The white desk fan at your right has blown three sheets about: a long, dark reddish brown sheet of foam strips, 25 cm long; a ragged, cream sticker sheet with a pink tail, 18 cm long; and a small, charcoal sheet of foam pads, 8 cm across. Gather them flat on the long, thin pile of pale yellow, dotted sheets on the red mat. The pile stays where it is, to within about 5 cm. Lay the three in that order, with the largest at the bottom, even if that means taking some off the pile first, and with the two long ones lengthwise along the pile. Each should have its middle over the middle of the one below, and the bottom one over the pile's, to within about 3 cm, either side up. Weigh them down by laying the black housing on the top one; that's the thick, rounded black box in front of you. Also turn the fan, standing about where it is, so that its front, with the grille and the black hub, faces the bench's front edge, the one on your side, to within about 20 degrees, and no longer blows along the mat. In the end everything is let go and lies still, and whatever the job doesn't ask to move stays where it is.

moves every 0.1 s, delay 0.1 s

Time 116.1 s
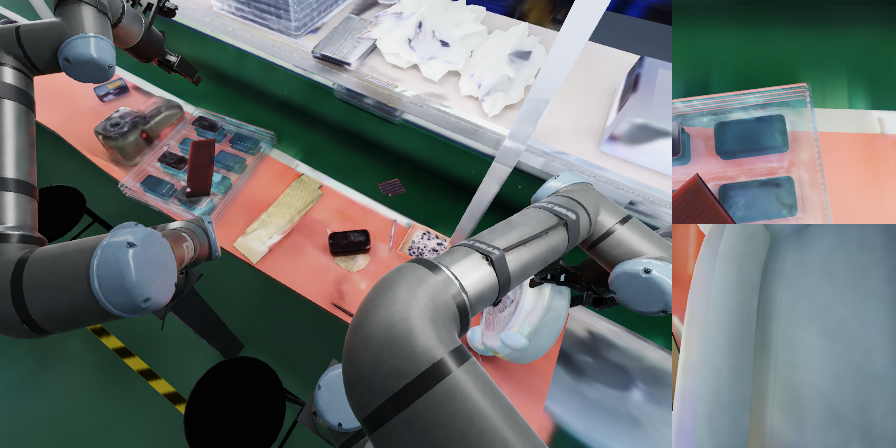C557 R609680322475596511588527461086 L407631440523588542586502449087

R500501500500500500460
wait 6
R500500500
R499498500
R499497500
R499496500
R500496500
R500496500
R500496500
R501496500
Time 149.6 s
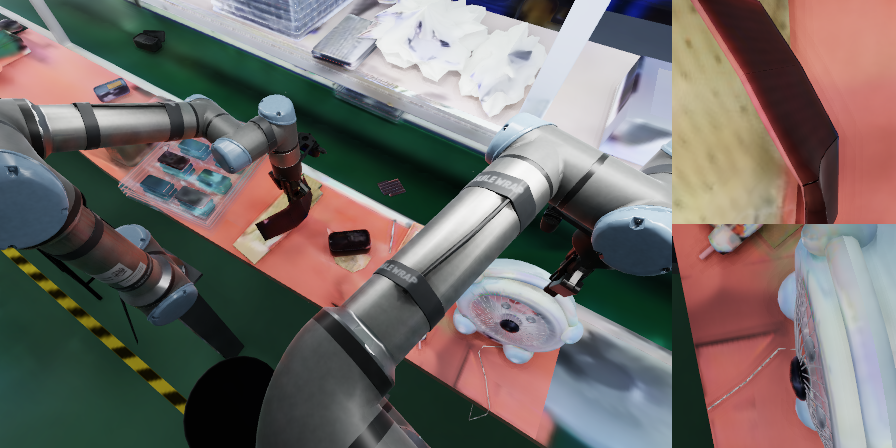C557 R596652314494600493566509575028 L466704402500600500582500442009

hold
hold
hold
hold
hold
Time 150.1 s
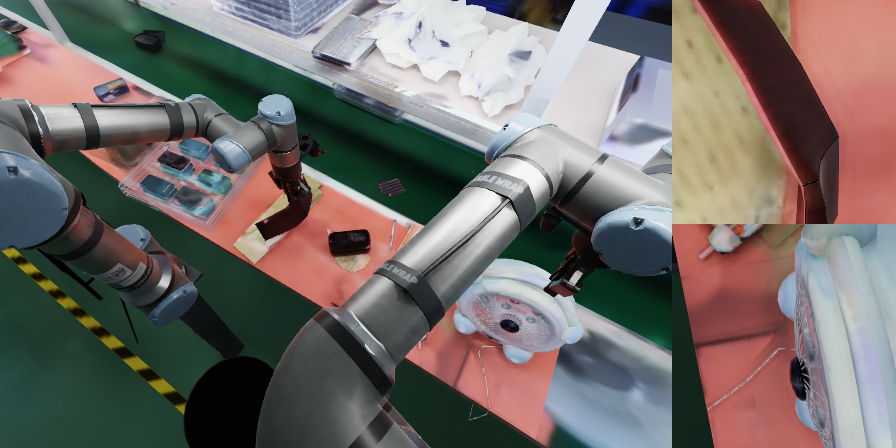C557 R596652314494600493566509575028 L466703402500600500582500442009

hold
L497505502
L494509505
L491514507
L488517508
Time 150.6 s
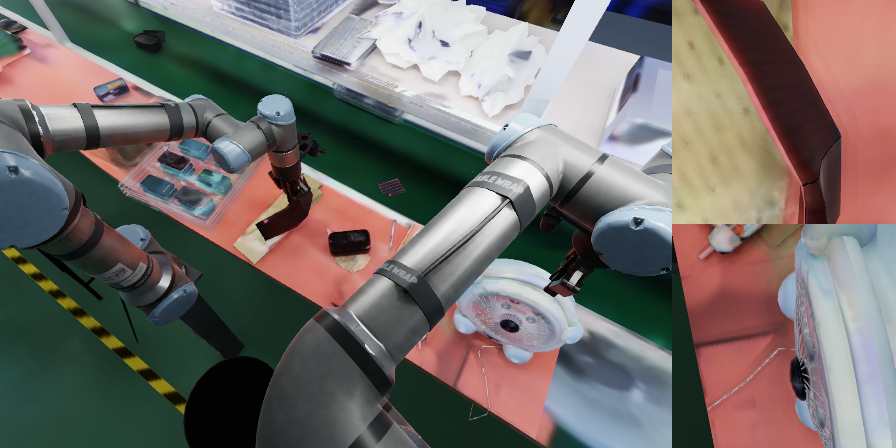C557 R596652314494600493566509575028 L466704402500600500582500442009

L487519508
L487520509
L489517507
L488516508
L486515509
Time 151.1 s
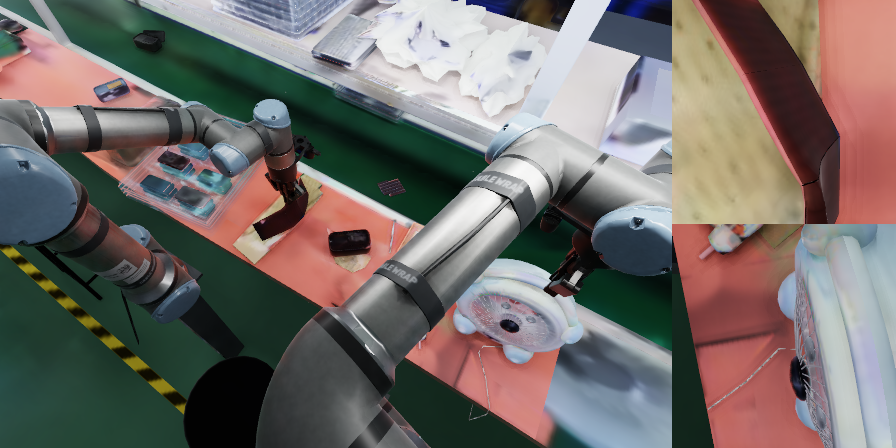C557 R596652314494600493566509575028 L462709405500600500582500442009

L485515510
L483515511
L483516511
L485514510
L485514509
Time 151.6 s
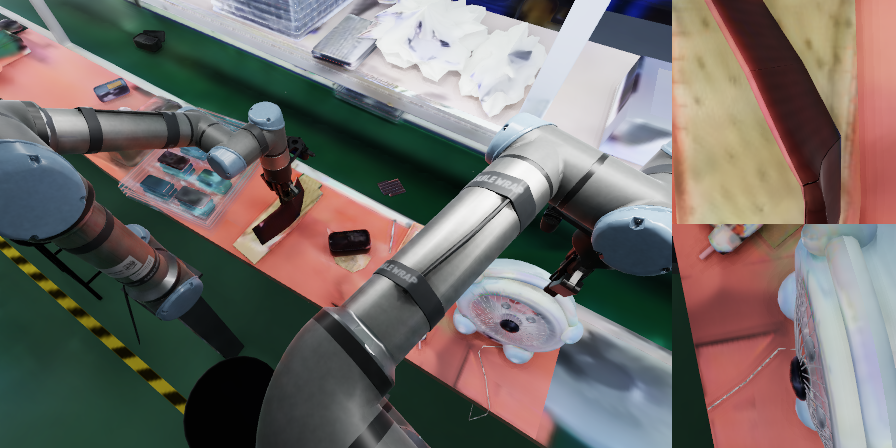C557 R596652314494600493566509575028 L458713408500600500582500442009

L485515509
L485516509
L485517510
L485518510
L486519509
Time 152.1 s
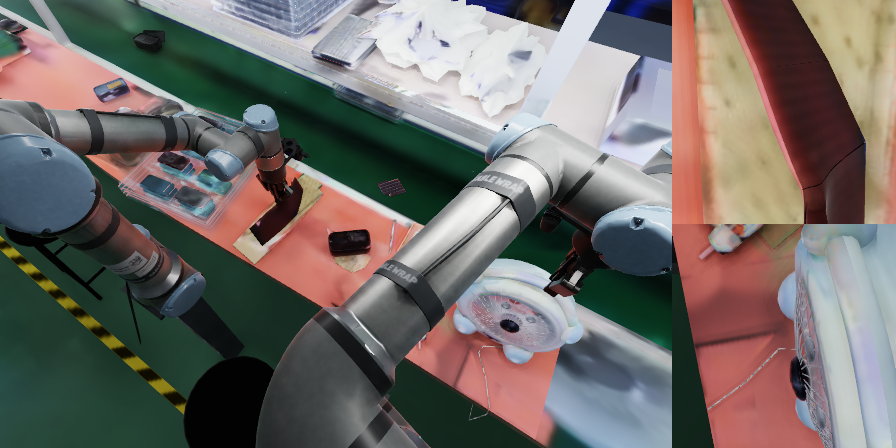C557 R596652314494600493566509575028 L454717411500600500582500442009

L486520508
L487521508
L487522507
L489520506
L490520505
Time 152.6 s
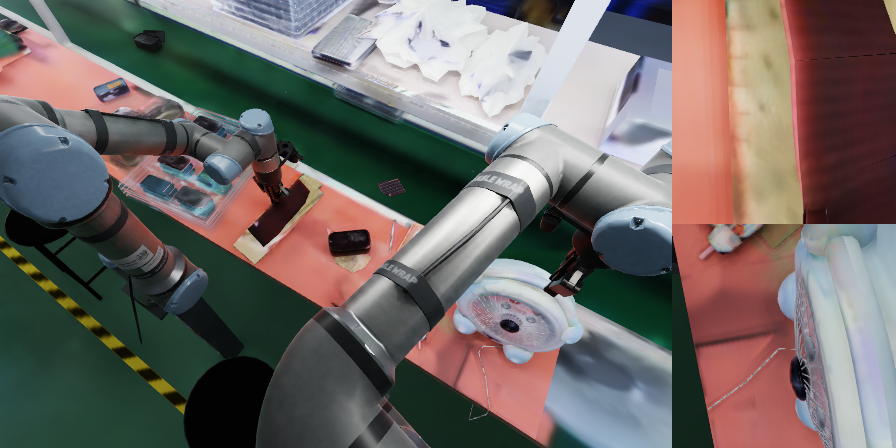C557 R596652314494600493566509575028 L449723414500600500582500442009

L492521505
L492523504
L493521504
L494521503
L495520503
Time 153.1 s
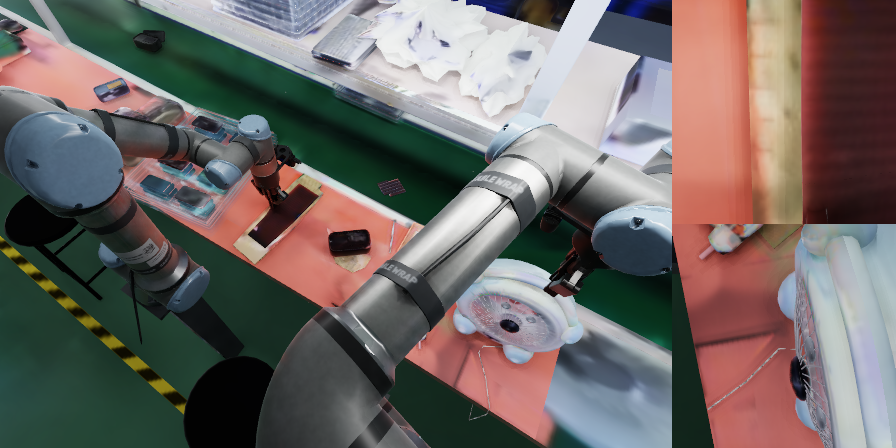C557 R596652314494600493566509575028 L447728416500600500582500442009

L496516501500500500519
L497511500500500500519
L498507500500500500519
L499504499500500500519
L499503499500500500510
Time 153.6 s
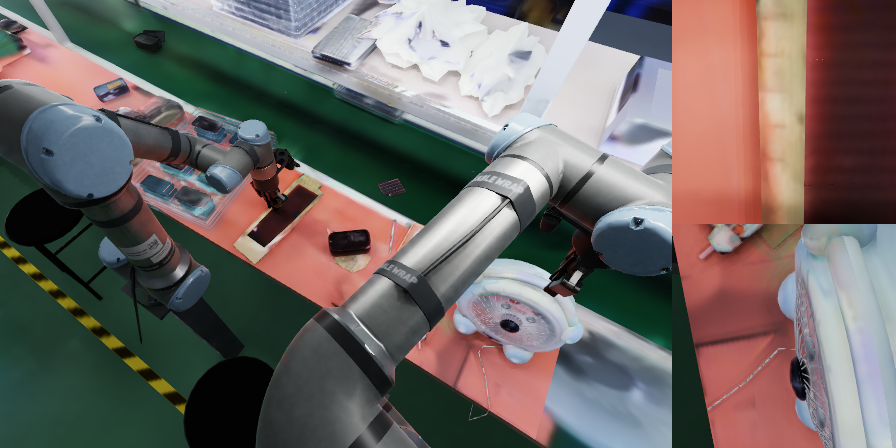C557 R596652314494600493566509575028 L446732417500600500582500442018

L500502499
hold
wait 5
L501493500
L501487499
L511473494
